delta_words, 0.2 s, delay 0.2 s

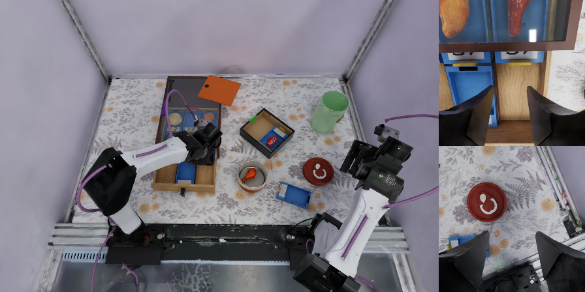R 412 750 343, 30 72 63, 90 0 -43, 64. L -86 891 444, 2 88 47, 100 1 -7, 45. Camera 966, -2 87 49, 100 2 0

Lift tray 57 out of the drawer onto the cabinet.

R right 0 open 1 L right 13 up 12 away 25 tipaway 6 ccw 2 tipright 1 open 1
